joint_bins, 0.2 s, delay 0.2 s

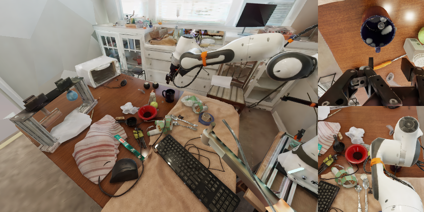R joints 1 53 17 -56 -16 126 5, 843 149 197, 29 6 -95, -19 98 0, 50. Camera 255 718 677, 58 -45 -68, -62 -79 0

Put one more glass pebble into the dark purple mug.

128 129 128 130 128 126 127 145
